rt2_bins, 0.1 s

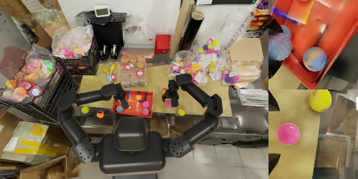R 399 -330 95, 0 -12 -99, 1 99 -12, 82. L 437 87 108, 22 8 -97, -35 94 0, 47. Camera -96 -15 1198, 49 -2 -87, -6 -100 -1

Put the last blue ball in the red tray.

0 128 128 119 128 128 128 33 128 128 117 128 128 128 245
